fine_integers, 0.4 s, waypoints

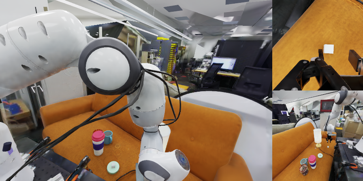R 281 -368 125, -3 39 -92, 90 42 14, 50. Camera -56 -428 799, 88 33 -34, 38 -92 7
28134,-36771,12549,-15080,-24370,-4668,5000

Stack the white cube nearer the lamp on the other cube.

29053,-37074,7114,-15923,-23640,-5111,5008
